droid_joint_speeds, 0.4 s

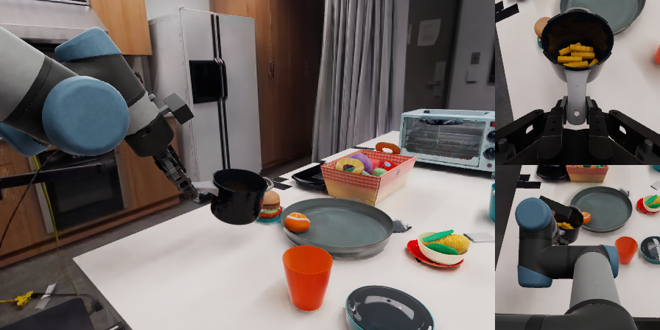R joints -172 -103 140 -157 -92 25, 402 183 160, 49 3 -87, -25 -95 -17, 22. Camera 154 -330 356, 59 76 -27, 78 -62 -5

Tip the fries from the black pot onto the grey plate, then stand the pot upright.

[-0.33, 0.55, -0.98, 0.87, 0.58, 0.83, 1.00]
